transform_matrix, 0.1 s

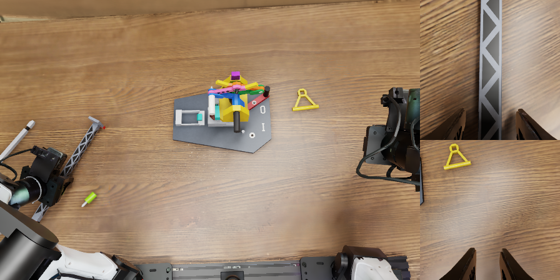R 247 -282 238, 44 -5 -90, -13 -99 -1, 21. L 254 435 23, 46 -26 -85, -49 -87 1, 42. Camera 34 27 900, 33 2 -94, -4 -100 -4
right matrix: 0.888 -0.130 0.441 0.247 -0.119 -0.991 -0.052 -0.282 0.444 -0.006 -0.896 0.238; gripper: 0.021
left matrix: 0.745 -0.486 0.457 0.254 -0.411 -0.874 -0.260 0.435 0.526 0.006 -0.851 0.023; gripper: 0.042

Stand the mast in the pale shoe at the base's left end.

right matrix: 0.888 -0.130 0.442 0.247 -0.119 -0.991 -0.052 -0.282 0.445 -0.006 -0.896 0.238
left matrix: 0.751 -0.485 0.448 0.252 -0.415 -0.875 -0.251 0.436 0.513 0.003 -0.858 0.022
